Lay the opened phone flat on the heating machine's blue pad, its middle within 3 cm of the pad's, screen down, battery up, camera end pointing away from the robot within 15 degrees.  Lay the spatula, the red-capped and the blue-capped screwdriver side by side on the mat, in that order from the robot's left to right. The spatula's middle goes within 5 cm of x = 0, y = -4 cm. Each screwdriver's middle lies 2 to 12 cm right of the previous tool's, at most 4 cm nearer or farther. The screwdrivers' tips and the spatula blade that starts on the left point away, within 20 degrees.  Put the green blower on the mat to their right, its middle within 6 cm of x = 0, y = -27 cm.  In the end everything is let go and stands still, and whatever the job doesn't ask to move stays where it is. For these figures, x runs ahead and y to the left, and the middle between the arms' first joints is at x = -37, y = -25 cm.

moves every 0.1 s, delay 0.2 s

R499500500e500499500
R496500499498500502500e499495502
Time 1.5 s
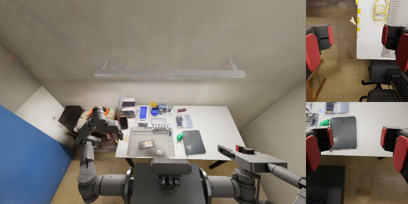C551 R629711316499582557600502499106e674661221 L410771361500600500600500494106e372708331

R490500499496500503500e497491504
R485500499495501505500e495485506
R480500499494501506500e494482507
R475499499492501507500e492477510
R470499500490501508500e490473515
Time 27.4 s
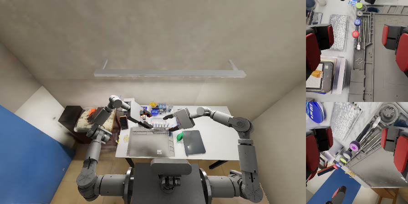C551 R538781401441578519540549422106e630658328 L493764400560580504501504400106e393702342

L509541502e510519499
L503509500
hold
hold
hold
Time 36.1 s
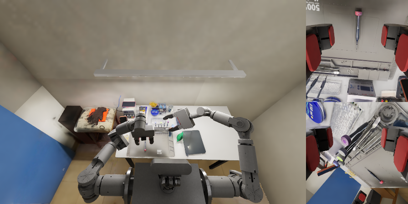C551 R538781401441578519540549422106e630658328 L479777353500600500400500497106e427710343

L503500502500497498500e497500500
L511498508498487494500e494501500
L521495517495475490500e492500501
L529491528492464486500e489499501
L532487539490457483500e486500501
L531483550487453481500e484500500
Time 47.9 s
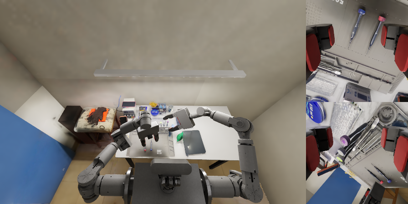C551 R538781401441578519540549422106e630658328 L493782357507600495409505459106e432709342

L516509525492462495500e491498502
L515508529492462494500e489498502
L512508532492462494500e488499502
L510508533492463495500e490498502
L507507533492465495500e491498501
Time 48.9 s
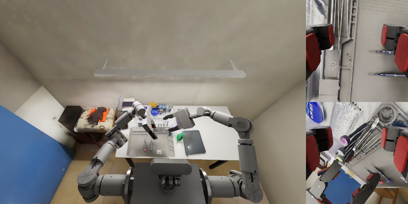C551 R538781401441578519540549422106e630658328 L504790385534594494510489401106e422708343

L500500504499496500500e499500500
hold
hold
hold
hold
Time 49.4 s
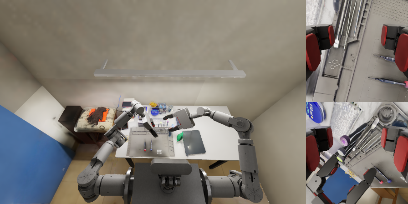C551 R538781401441578519540549422106e630658328 L503790388536593495519487403106e422708344

L500502498
L501504497
L501504497
L500503497
L500503497
L500503497
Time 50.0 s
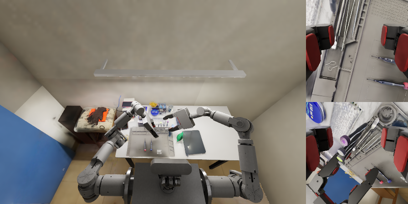C551 R538781401441578519540549422106e630658328 L504791387536593494519487403106e421709343

L500503498
L501502498500499500500
L500502498
L499502498
L499502499
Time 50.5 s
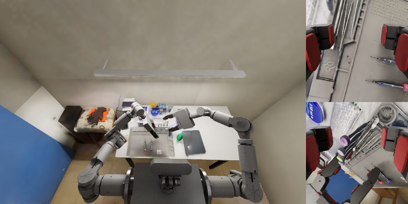C551 R538781401441578519540549422106e630658328 L505792386537593495519487403106e420711343

L500502498
L500501498
L500501498
L499502498
L499502498
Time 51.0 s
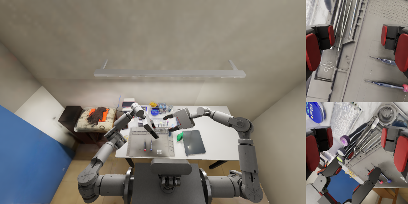C551 R538781401441578519540549422106e630658328 L505793385537593495520487403106e420712343

L499502498
L499502498
L499502499
hold
hold
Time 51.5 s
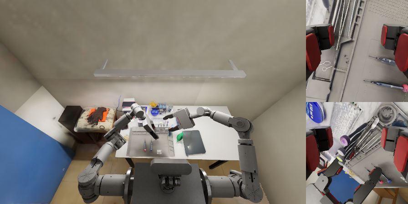C551 R538781401441578519540549422106e630658328 L504794384537593495520487403106e419713342

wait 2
L500501500
L500502500
L500502500
hold
L500501500
L500502500
L500503500
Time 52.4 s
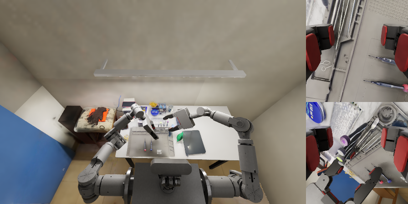C551 R538781401441578519540549422106e630658328 L504794384536593495520487403106e419714342

L500503500
L500500500
L500500500
hold
L500500500
L500498500
hold
L501500500
L502501500
L503500500
L503500500
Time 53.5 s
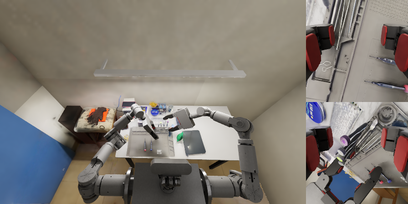C551 R538781401441578519540549422106e630658328 L504795384537593495520487403106e419714342

L503500500
L502500500
L502500500
L502500500
L503500500
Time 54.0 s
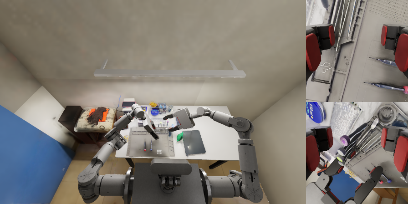C551 R538781401441578519540549422106e630658328 L505795384536593495520487403106e420713342

L503500500
L503500500
L502500500
hold
hold
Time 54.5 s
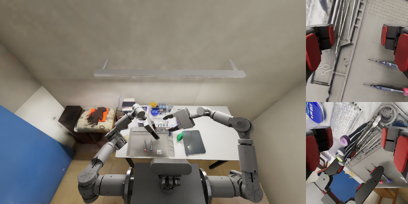C551 R538781401441578519540549422106e630658328 L506795384536593495520487403106e421713342

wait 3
L502500500
L503500500
L501497500
L500495500
L500487503
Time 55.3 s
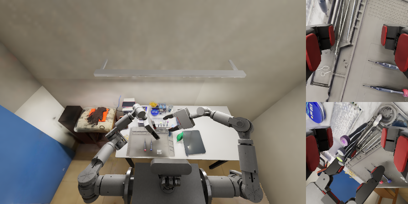C551 R538781401441578519540549422106e630658328 L507795384536593495520487403106e422712343

L500480506
L501486504
L501496501
hold
hold
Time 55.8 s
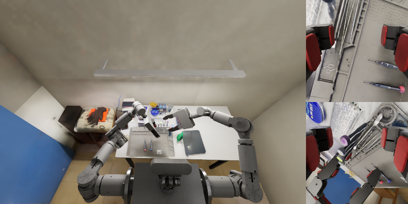C551 R538781401441578519540549422106e630658328 L507789386536593496521487403106e422708343

hold
L498497505502501498500e492501501
L494489515506503494500e474502501
L489481521510505491500e456502500
L484477519511507491500e447500497
L484480510510507492500e450499495
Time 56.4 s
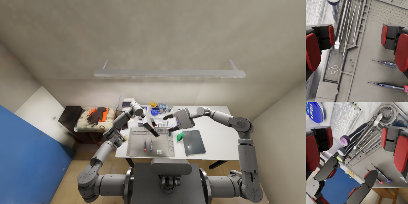C551 R538781401441578519540549422106e630658328 L505784391543590501515494401106e414709343

L489487503507505494500e464499495
L496495500503502498500e485500497
hold
hold
hold
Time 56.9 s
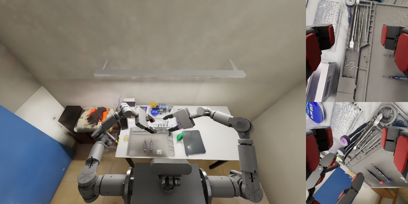C551 R538781401441578519540549422106e630659329 L501779394551586506508503400106e398709342

hold
R497506508e496507504
R490517521500501500500e486522512
R489520522e484526513
R493512510e492514506
R499504501
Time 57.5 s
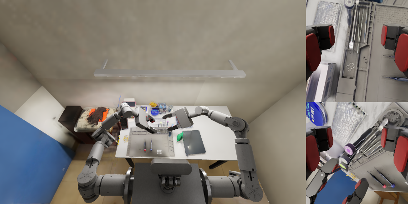C551 R535786408441578519539549422106e627663331 L501779394551586506508503400106e398709342

hold
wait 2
R499501501
R499501501
R499501501
R500502502
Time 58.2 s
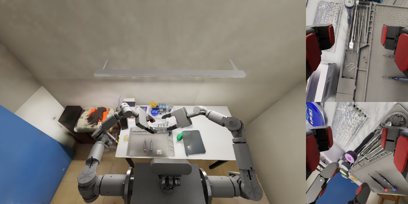C551 R534787408441578519539548422106e625666333 L501779394551586506508503400106e398709342

R499502502
R499502501
R500502500
R500503500
R500503500
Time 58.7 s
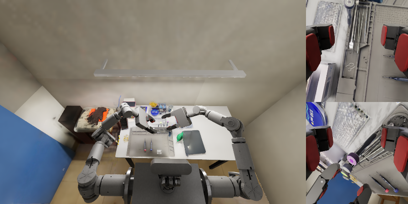C551 R534788409441578519539548422106e625667333 L501779394551586506508503400106e398709342

R500502500
R500502500
R500503500
R500503500
hold
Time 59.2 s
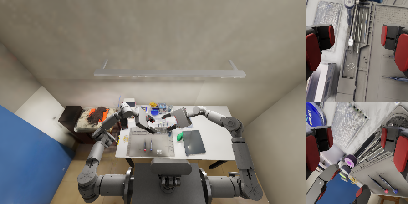C551 R534789409441579519539548422106e625668333 L501779394551586506508503400106e398709342

R500501500
R500502500
R500503500
R500500500
R500500500
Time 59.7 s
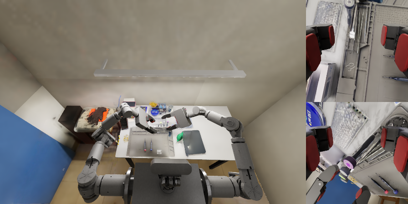C551 R534790409441578519539548422106e625668334 L501779394551586506508503400106e399709342

hold
hold
L507509501500502499500e506504500
L519526504500506498500e517511501
L521531504500506498500e519512501
L512516502500503499500e510506500
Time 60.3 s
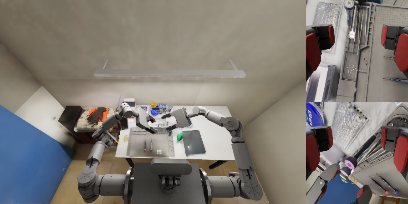C551 R534790409441578519539549422106e625668334 L504783395552585505504503400106e400710342

L504503501
hold
hold
hold
hold
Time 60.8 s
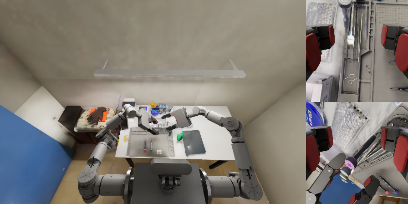C551 R534790409441578519539549422106e625668334 L507788395552585503501503400106e404712342

L500500500500500500460
L500500500500500499460
L500500500500500499460
L500500500500500500460
L499501499500500500491
L500501499500500500471
hold
